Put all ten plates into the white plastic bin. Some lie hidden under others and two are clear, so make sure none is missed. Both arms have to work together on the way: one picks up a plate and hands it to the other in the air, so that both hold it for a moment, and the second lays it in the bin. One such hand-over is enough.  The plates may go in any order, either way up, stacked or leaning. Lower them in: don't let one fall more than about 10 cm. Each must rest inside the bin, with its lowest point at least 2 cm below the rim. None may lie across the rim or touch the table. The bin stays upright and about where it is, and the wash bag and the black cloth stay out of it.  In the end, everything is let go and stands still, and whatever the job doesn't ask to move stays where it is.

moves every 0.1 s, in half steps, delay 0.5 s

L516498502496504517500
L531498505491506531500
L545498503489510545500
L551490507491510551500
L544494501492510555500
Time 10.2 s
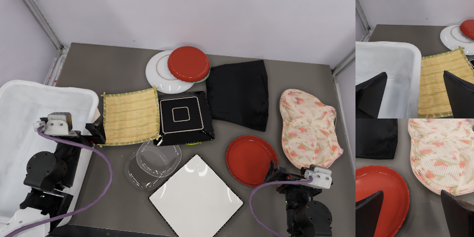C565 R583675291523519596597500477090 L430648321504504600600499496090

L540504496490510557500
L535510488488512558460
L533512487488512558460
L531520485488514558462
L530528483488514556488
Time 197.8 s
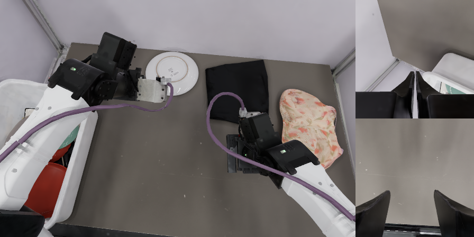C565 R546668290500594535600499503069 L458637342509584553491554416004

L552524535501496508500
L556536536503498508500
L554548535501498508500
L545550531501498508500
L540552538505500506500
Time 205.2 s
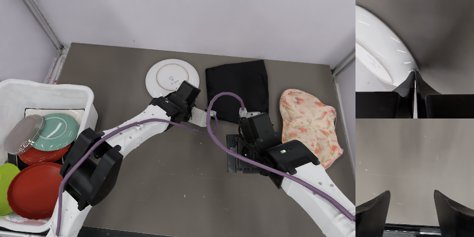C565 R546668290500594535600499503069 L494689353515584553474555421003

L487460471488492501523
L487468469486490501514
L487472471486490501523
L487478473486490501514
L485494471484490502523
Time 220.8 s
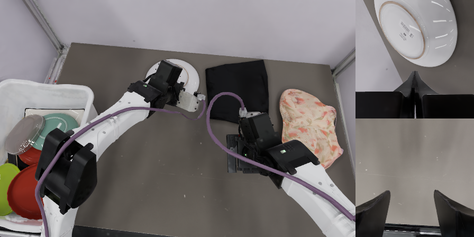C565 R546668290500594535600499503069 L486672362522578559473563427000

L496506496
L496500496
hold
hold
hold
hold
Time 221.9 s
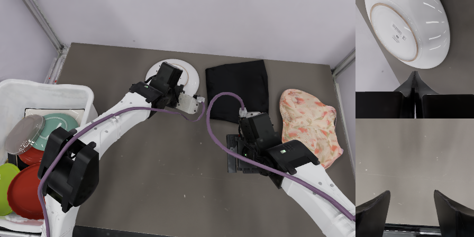C565 R546668290500594535600499503069 L485675361520580556472560425000

L528486501502496500500
L556478500502494500500
L559476502502494500500
L556478512502492498514
L532486519498490500507
L510504539496488500506
L498518540494488501500
L489532531492490503500
L482538524492492503500
L486532516494494503500
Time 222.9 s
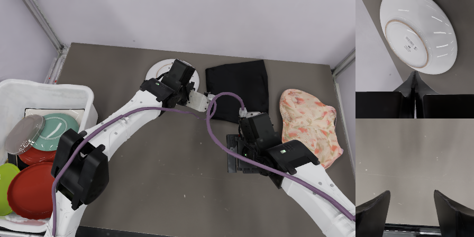C565 R546668290500594535600499503069 L496671362521579558472561426010

L493522513
L501512514
L503510514
L501514514
L499516514
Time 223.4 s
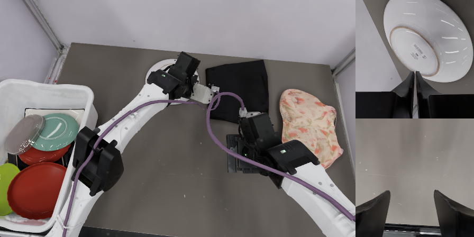C565 R546668290500594535600499503069 L495676369518581556474559423005

L500512516
L501504514504496496500
L501496514506498495500
L503490514506498495500
L503492514506498495500
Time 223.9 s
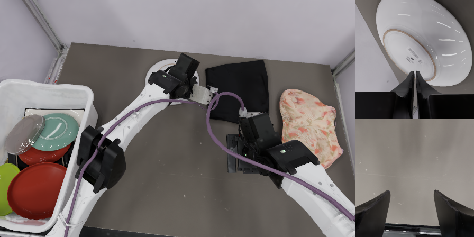C565 R546668290500594535600499503069 L495679370517582555474558423005

L503492512506498495500
L503492512506498495500
L503492510504498496500
L503496506
L502498502
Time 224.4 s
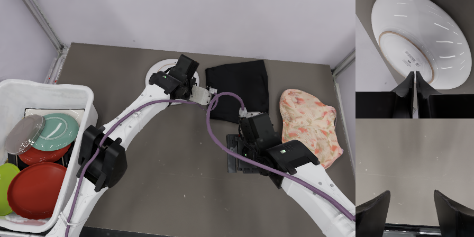C565 R546668290500594535600499503069 L495681370517582555474557422005

hold
L500506498
L500506498
L500504498
hold
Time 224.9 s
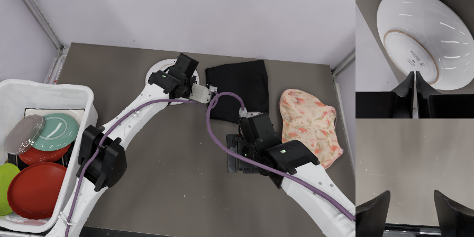C565 R546668290500594535600499503069 L495679371518580557475559424005

hold
hold
hold
hold
hold
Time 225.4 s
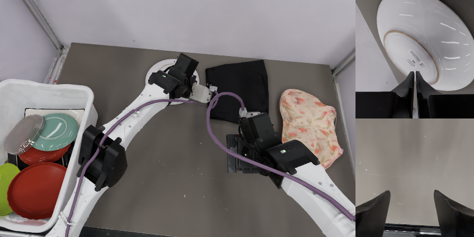C565 R546668290500594535600499503069 L495680372518581556476559423005

L496506498
L494514499
L494518497
L494522497
L496520496
L498512498
L498510498
L498510496
L499506494
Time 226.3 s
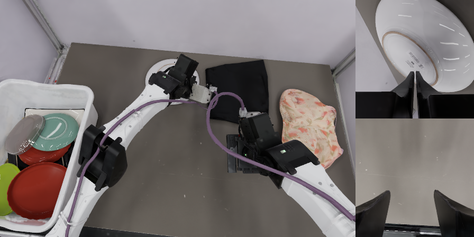C565 R546668290500594535600499503069 L495681371518581556476559423005

L498512484
L497520472496502502500
L496528462492502503500
L493528454488500505500
L494526446485500508500
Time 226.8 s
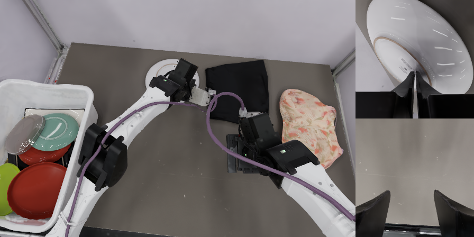C565 R546668290500594535600499503069 L495685372517580557476559423005

L495526432481500508500
L496526420479502508500
L497526410477502508500
L501524409477502508500
L503524409477502508500
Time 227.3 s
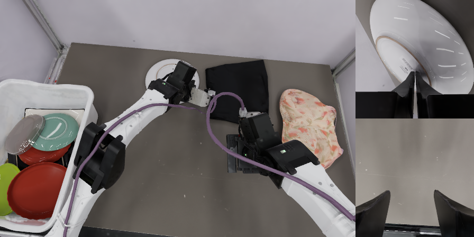C565 R546668290500594535600499503069 L495685371519578560477563425004

L504524407477504508500
L504526403477504508500
L504524401477504508500
L502526401477504508500
L502528401477504508500
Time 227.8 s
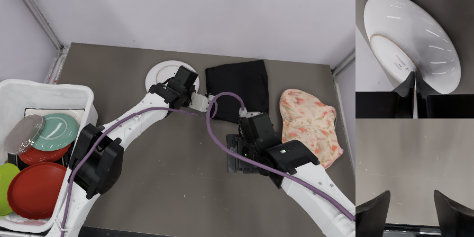C565 R546668290500594535600499503069 L495685365517580558478560423003

L499528410477504506500
L498530418479504506500
L495526434481504506500
L495510454486502503500
L494510460486502503500
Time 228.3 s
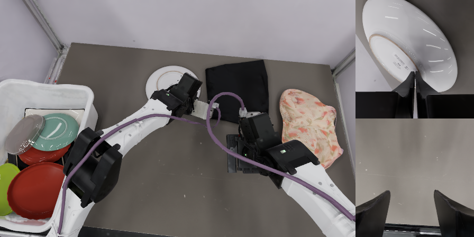C565 R546668290500594535600499503069 L496684357516582556477558422003

L494508464488502503500
L495490466488504503500
L495472468488504503500
L497454474490504503500
L503428490
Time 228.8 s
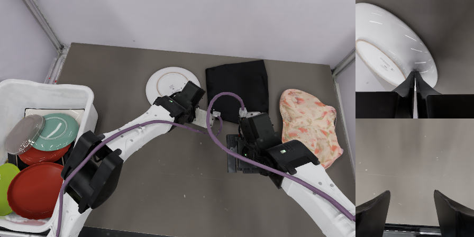C565 R546668290500594535600499503069 L497687350514585551475553419003

L512404503504502496500
L515396507505502493500
L504412498504500496514
L495430486502500496514
L486448477498500498523
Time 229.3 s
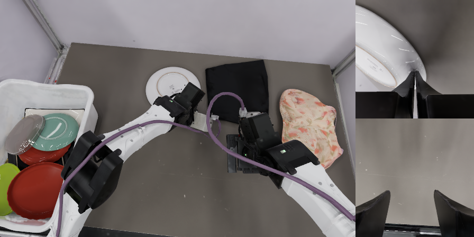C565 R546668290500594535600499503069 L494688346511589544473545415003

L483456476498500498514
L481466474498498498523
L477478472496498498514
L477488474496498498523
L480492478496498498514
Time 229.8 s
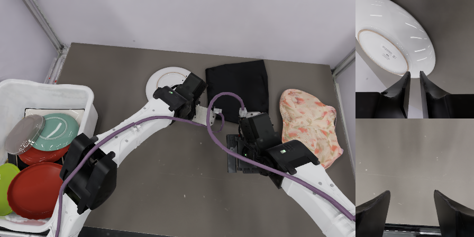C565 R546668290500594535600499503069 L495679347511589544474546415019

L484488484498498498510
L489488489500500496514
L489486491502500496513
L489488491502500496510
L494486497504500496500
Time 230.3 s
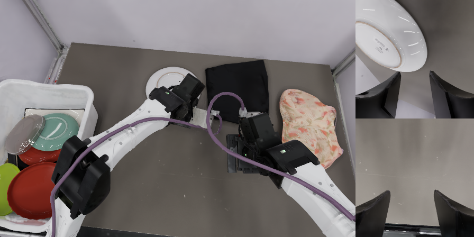C565 R546668290500594535600499503069 L492678342510591541475542413051

L496486500505500493500
L496482502505500493500
L498478504507500493500
L501472506507500493500
L501470508507500493500
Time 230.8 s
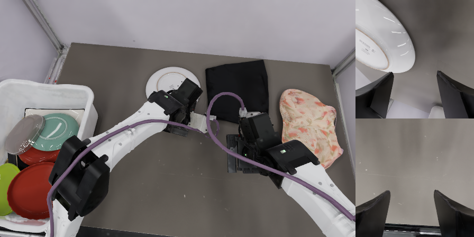C565 R546668290500594535600499503069 L490681339508592537474538411070

L501470508507500493500
L501470508507500493500
L501474508507500493500
L501482506506500495500
L500496504
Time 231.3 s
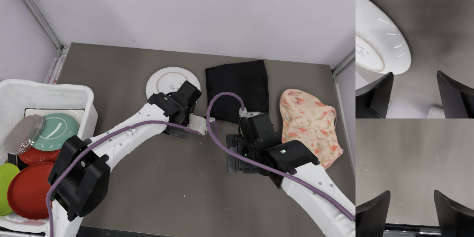C565 R546668290500594535600499503069 L489683338508593537474537411070

L500508500
L498512498
L498510498
L498510498
L500508498
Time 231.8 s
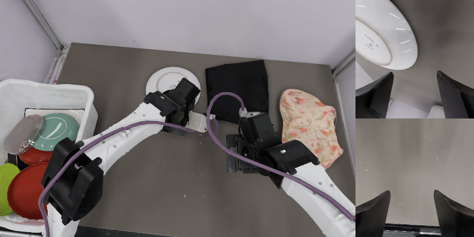C565 R546668290500594535600499503069 L489678339511591540476542412070

L500508498
L500508498
L500508498
L500508498
L499508512
L499508526
L498506524
L499504532
L501500528
L505496530
L504500520
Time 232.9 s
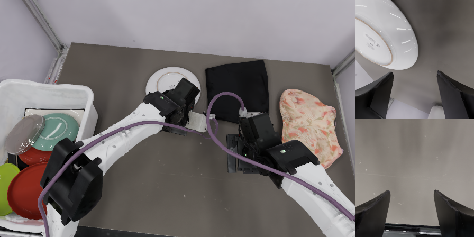C565 R546668290500594535600499503069 L489678340511591541476542412070

L502502516
L501502514
L502502520
L500502520
L500502518
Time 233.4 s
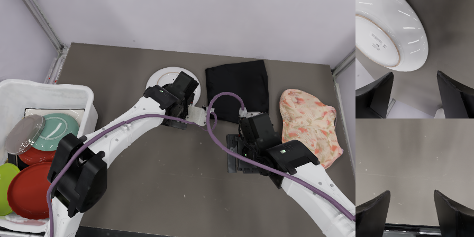C565 R546668290500594535600499503069 L489679345511590541477543413070

L499502512
L503502506
hold
hold
L502500504
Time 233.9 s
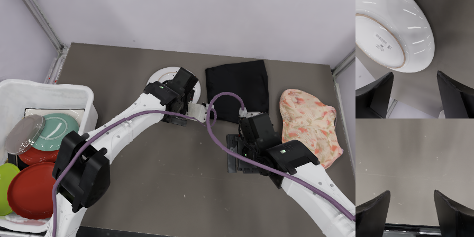C565 R546668290500594535600499503069 L489679348511591541477542413070

L502500504
hold
hold
hold
hold
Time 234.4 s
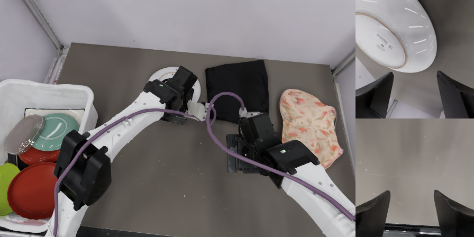C565 R546668290500594535600499503069 L489679349511591541476542412070

hold
hold
L500508500
L502518500
L502526498
